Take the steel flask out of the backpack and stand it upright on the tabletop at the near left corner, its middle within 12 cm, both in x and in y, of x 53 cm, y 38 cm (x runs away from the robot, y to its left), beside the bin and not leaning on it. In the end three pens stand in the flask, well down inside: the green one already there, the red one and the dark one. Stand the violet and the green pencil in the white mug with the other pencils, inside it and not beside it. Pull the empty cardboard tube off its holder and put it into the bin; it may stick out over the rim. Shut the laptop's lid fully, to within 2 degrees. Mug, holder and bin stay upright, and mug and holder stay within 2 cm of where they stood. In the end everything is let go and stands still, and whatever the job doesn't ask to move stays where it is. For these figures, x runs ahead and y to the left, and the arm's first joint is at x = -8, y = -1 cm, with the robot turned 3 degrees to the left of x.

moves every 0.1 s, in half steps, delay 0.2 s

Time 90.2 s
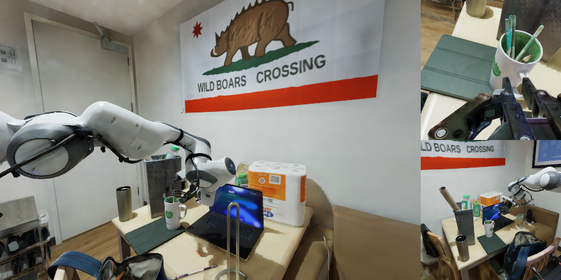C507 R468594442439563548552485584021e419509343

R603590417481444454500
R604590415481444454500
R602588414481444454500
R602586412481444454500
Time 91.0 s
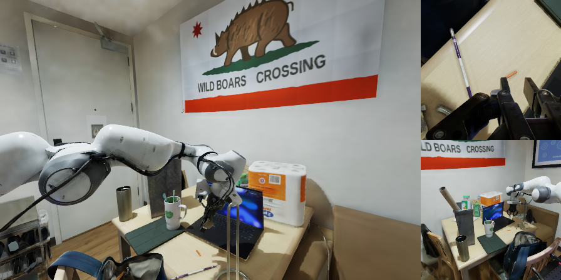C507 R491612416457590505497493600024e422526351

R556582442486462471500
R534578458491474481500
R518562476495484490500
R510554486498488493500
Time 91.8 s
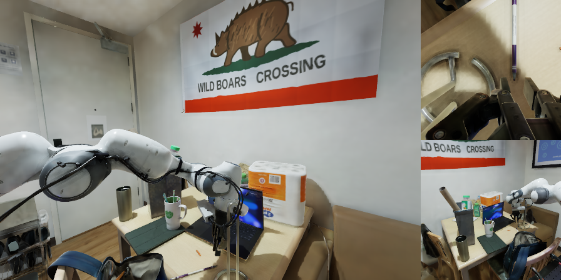C507 R506628402480597487470506595024e421526352

R509526499499494496500
R509526499499494496500
R508524500499494496500
R506520502
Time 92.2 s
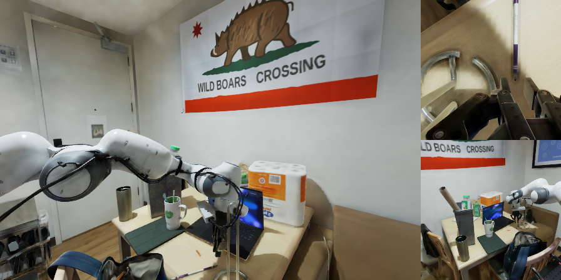C507 R506629402480597487469506595024e421526352

R503512505
R501504504
R501496504
R501494503
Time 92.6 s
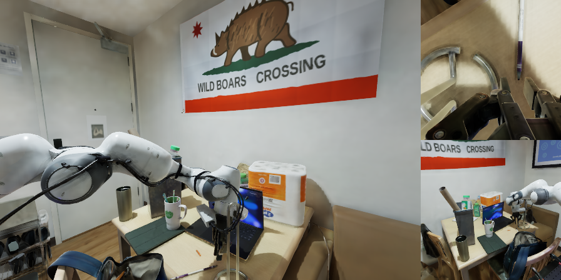C507 R507632401482597486467508594024e421528352

R502494501
R503494499
R503494499
R501496498
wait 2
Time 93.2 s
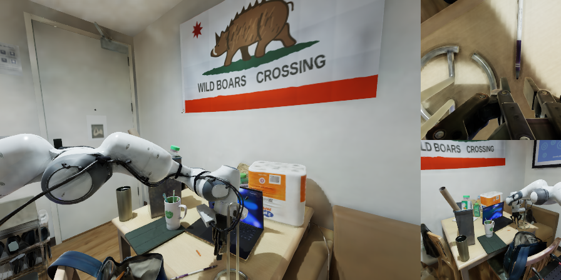C507 R507632402483598486467507594024e421528352

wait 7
R480514498
R463530497
R453544498
R447550496
R460542494
R473532494
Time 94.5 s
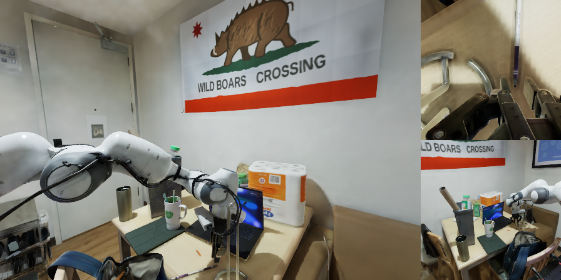C507 R504636402482597487466506594024e421526352

R485520495
R493514496499506497500
R495510496499506497500
R497508497499506497500
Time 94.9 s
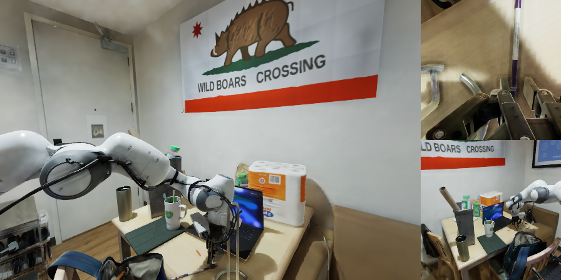C507 R500641402481597487465506593024e421525353

R497508497499506497500
R498510499499506496500
R498508499499506496500
R499508497499506497500
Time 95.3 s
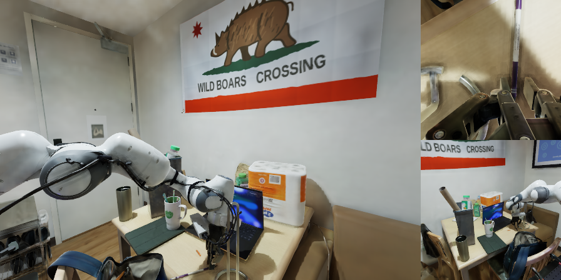C507 R500642402481597487465506593024e421525353

R499506497499506497500
R499504497499506497500
R499504497
hold
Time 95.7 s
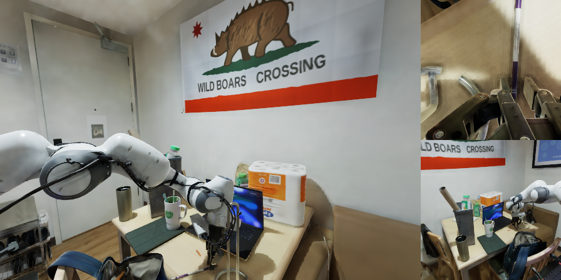C507 R500643402482597487466506594024e421525353

hold
hold
hold
R501498498498498499476
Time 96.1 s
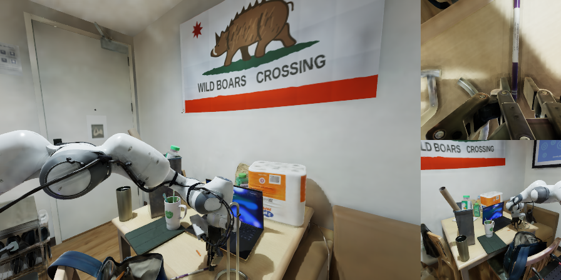C507 R499643402482598487468506594024e420525353

R500498500498498499476
R500500500500500500479
R500500500500500500489
hold
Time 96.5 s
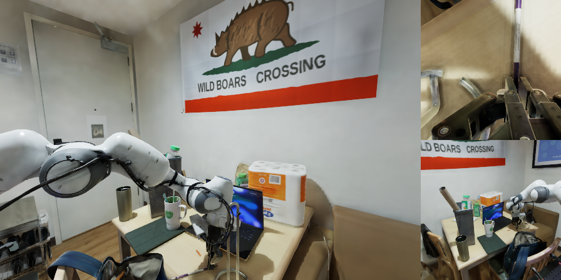C507 R499643401482598486467507594008e420524353

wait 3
R501488504
R502478507
R505444516
R505416525
R499382537506494500496
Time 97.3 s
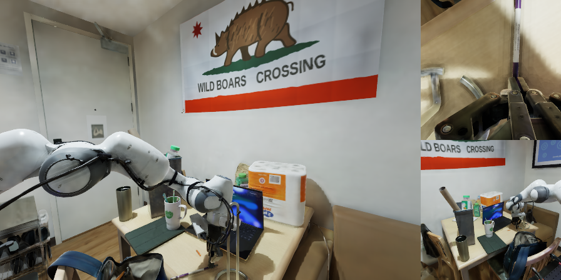C507 R500641402483598487467507594005e420523353

R495360549511488497496
R484348558525476493496
R471348560535466490496
R461352559543458488496
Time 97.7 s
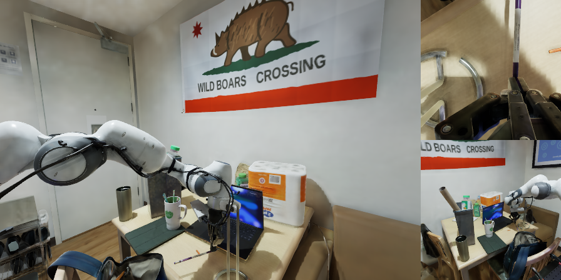C507 R503626408488599490465505594005e417516352

R455356557548456486496
R452358552549454484496
R452358552550454482496
R452358552548452481496
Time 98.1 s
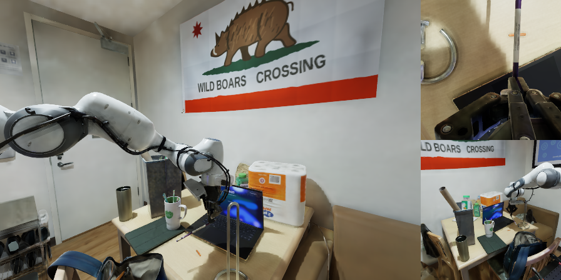C507 R500603419497600508449491585005e410500347

R456358555548452479496
R459356557549452477496
R463356558549454477496
R465356558549454477496
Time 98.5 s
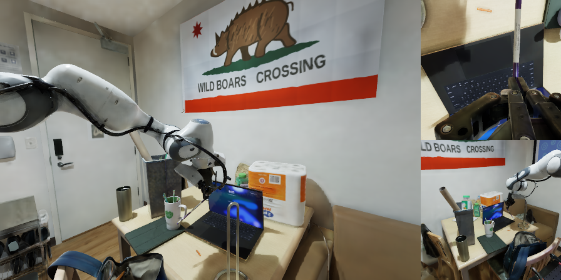C507 R495581429502595532430478568005e403486338

R469356560549454476496
R466368563550454474496
R462380563550454474496
R448404566550456474496
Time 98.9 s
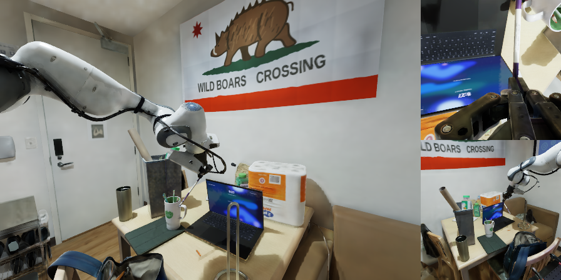C507 R489560438502583555415472545005e396479332

R438424565551456472496
R424452564551456472496
R412472563551456472496
R399496561551458470496e492494493
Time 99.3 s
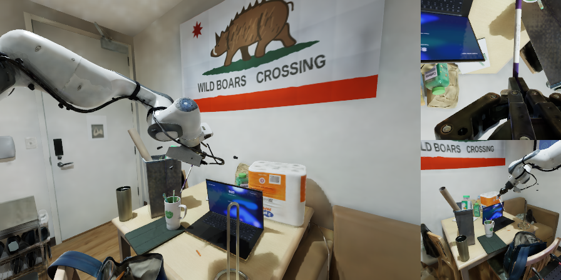C507 R480547449496567574405474518005e393476329

R391512561553460470496e499500497
R386522563553460470496
R382524564553460470496
R415544551543468478496
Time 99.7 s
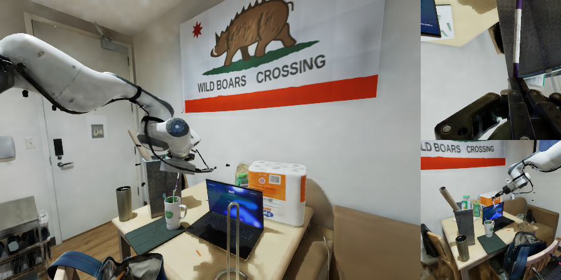C507 R465548457486551585402482495005e392475328

R450562539536476484496
R490570524528486492496
R513568519523492494496
R524564518520498496496
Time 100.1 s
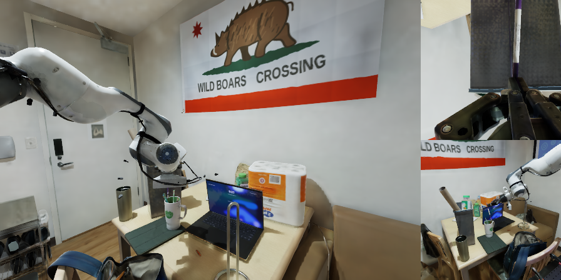C507 R446560463476539589403495476005e395477329

R528578511514500496496
R527584513513502498496
R529580515511502497496e560562516
R530570518512502495496e550558520
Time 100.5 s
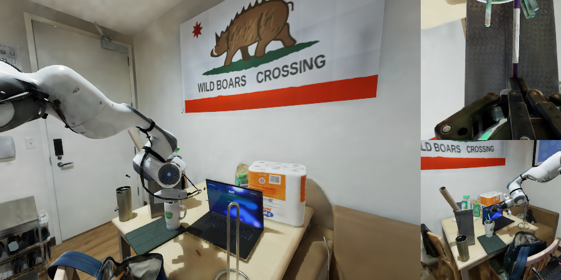C507 R444573463473535590404497472005e403483329

R533560523510502495496
R534540525512504495496
R535526528512504495496
R537514528512504495496
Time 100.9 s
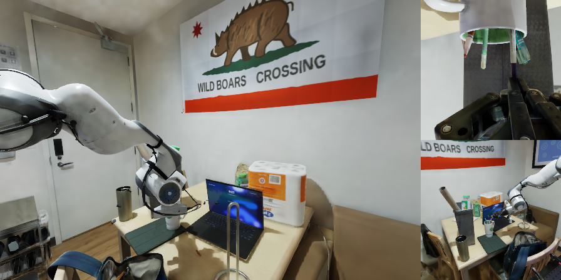C507 R444589461472535589404496471005e410490330

R539506529511504493496
R539498531511504493496
R537494530511504493496
R537488530511504493496
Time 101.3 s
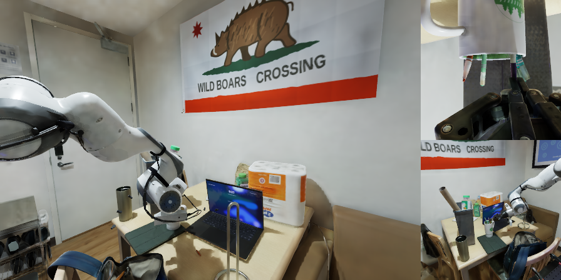C507 R444595460472534589404496471004e413494331

R537484528510504495496
R537482528510504495514
R537482528510504495513
R532484527510504495512
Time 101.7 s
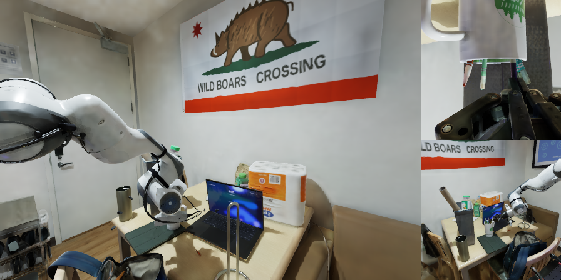C507 R444596461472534590404496471005e414495332

R523490520508504496500
R514496510
R507498504
hold
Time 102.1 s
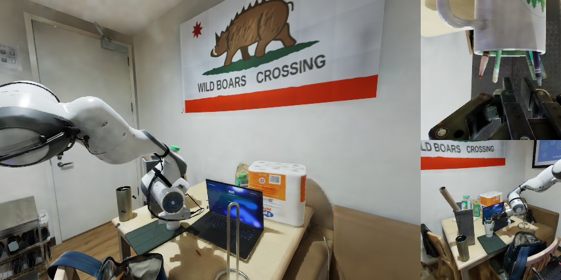C507 R448594464474531591404500473018e415496332

hold
R497498497
R497498497
R497498497
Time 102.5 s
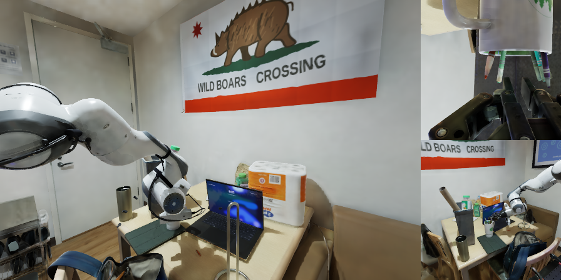C507 R449594464475531592404500473018e416497332

R497498497
R497498497
R497498497
R497498497
R497498497
R497498497
R497498497
R497498497
R495498496
R495498496
R497498497
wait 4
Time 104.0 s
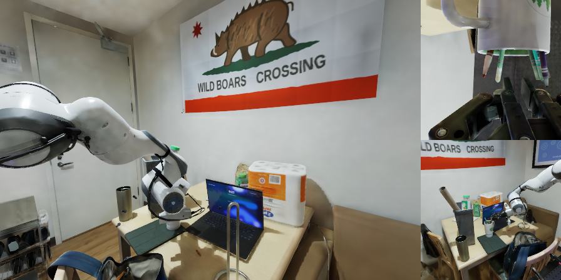C507 R448594464475531592404500473018e415496332

hold
R500490500
R502478501
R512456502
R522436503499502502500
R557434511492516504500
R591438518486530506500
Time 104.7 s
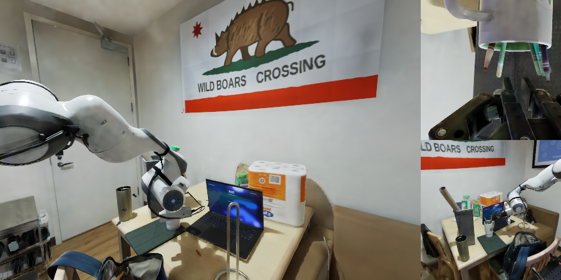C507 R449591464475531592404501473018e414495332

R623452528481542507500
R641464539479546506500
R650476544481548507500
R655484546481548507500
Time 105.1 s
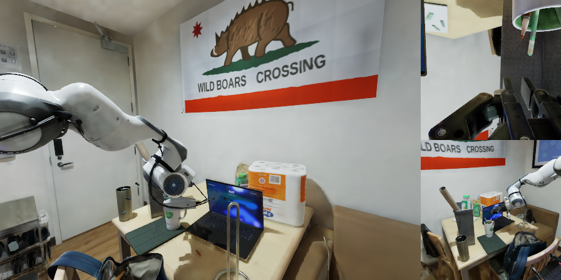C507 R462583466489538592401499488018e410491334

R661492548481548507500
R666500551481548507500
R669508554481550507500
R671514555479550506500
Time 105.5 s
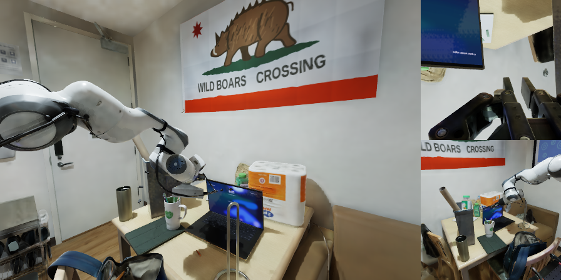C507 R483576469511548587401497514018e408493342

R671518557479550506500
R667520556480548504500
R626526552485534502500
R602544550487528500500
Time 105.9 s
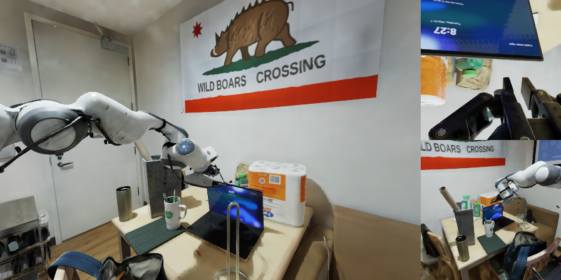C507 R506572473530558576408496539018e405500355

R590562547485524502500
R572580537487516502500
R553592533489508501500
R529592528492500500500
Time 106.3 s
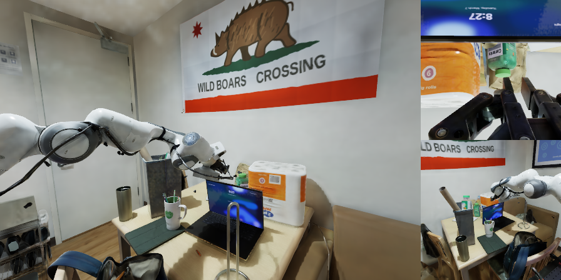C507 R521571477542562566417498555018e404513366

R516586522494498500500
R510574516494496500500
R507564511493496502500
R500564500493496502500
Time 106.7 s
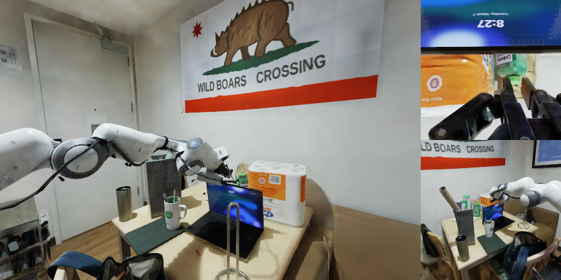C507 R525578480545563564419499558018e406524370

R495570490491498503500
R481574467487498507500
R466576448485496508500
R451576428482496509500
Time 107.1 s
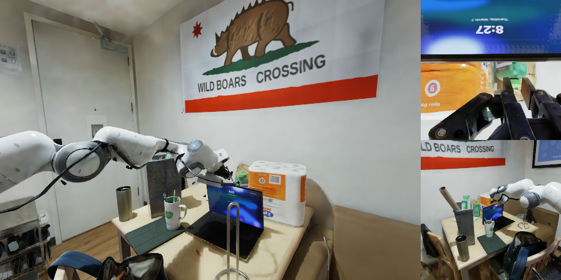C507 R525581480544563564418499558018e407526370

R435572419482494511500
R425584410479494514500
R420590408479494514500
R420590413479494514500
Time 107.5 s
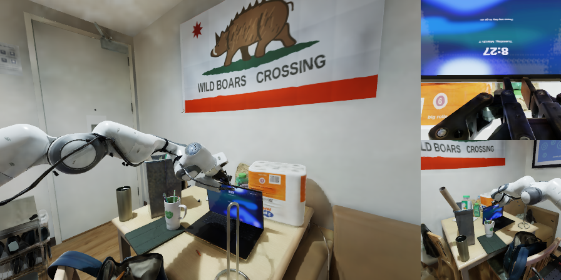C507 R522586473544566560419500559018e405519368

R419588416479492514500
R424590420479492514500
R429592424479492512500
R433596431479494512500
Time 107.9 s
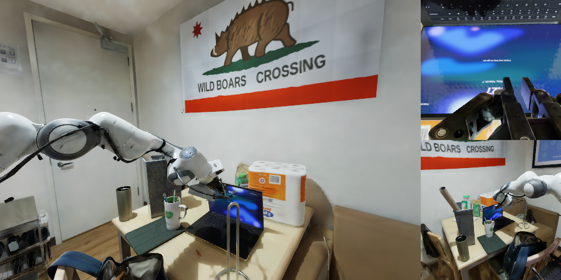C507 R515595461540573555419500559018e403509366

R438602437479494512500
R444606443479494512500e504500495
R451610449480494511500e508510500
R457612455480492511500
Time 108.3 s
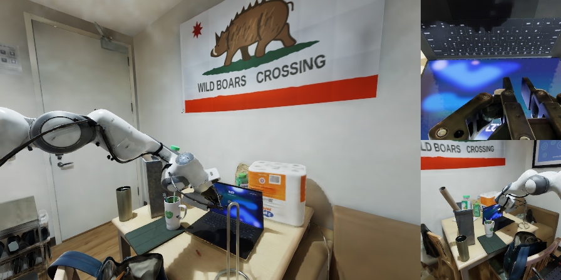C507 R508606452535580549419499559018e401505364

R464616462479494512500
R473620471479494512500
R480626477479496512500
R486620485479496512500
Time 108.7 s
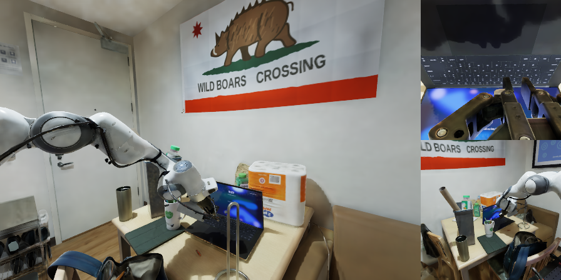C507 R503616446531584544419500558018e401505364

R490610493481496513500
R496592501484496510500
R500580506489496507500
R500572506492496506500
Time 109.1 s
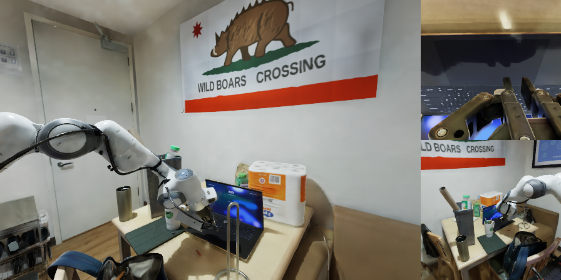C507 R500628443527588538419500558018e402510366

R501570504492496506500
R501568504492496504500
R501568504492496504500
R501562504494496505500
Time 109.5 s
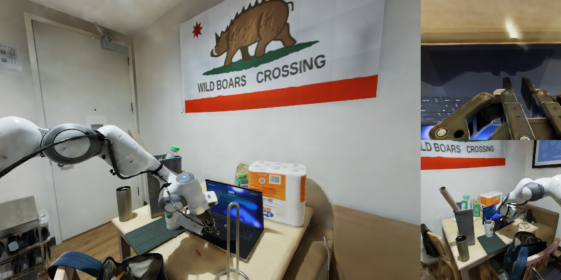C507 R500633443526589537419500558018e403514368

R501554504494496505500
R501548504494496505500
R501544503494496505500
R499544502494496505500
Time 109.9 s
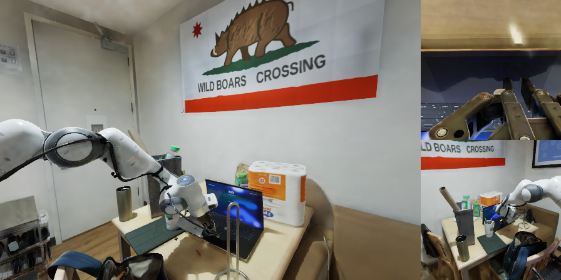C507 R500636443526590536419500558018e404516369

R499544502494496505500
R500540500495496503500
R502530501
R502518501
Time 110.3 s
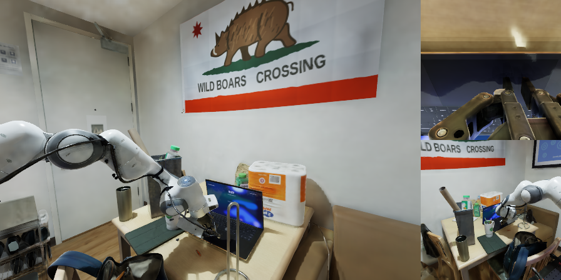C507 R500638443525590535418500557018e404517369

R497518497
R495518494
R494518494
R492518493
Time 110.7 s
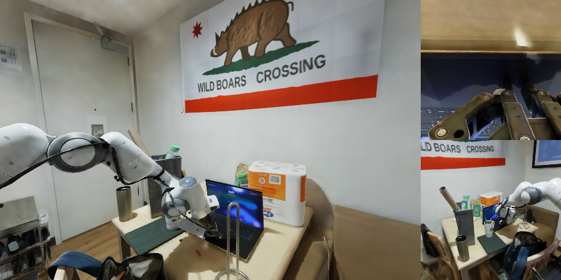C507 R501639444525590535417501556018e405519369

R492518493
R492506493
R492496493
R495464496
R496432501
R505390516505500497500
R510352530513500493500
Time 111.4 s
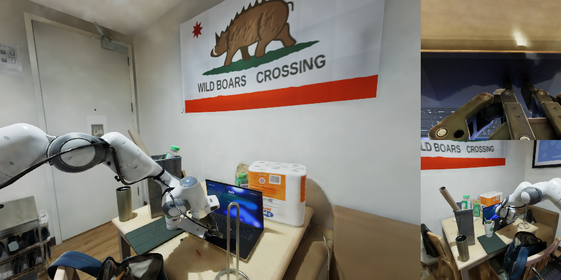C507 R501639444524591535417501556018e405519369

R515332546518500491500
R514328555520500489500
R517332560523500488500
R518340564523500488500
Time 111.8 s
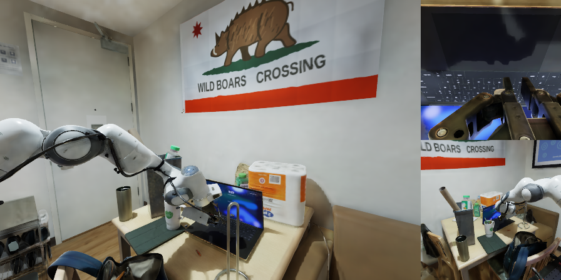C507 R506623449528587539417501556018e403514368

R522348570525500487500
R527354575525500487500
R532362585525500487500
R540370594527500487500
